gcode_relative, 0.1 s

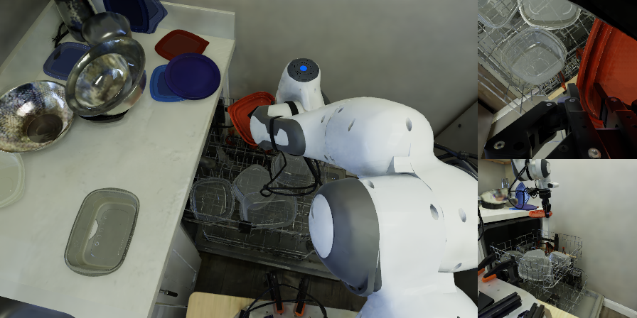R 625 116 -9, 17 1 -99, 66 74 12, 20. Camera 88 197 825, 45 5 -89, 11 -99 0

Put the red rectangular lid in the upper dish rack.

G91 G1 X5.0 Y-1.0 Z-8.3 A-0.4 B-0.2 C1.9 S0.1
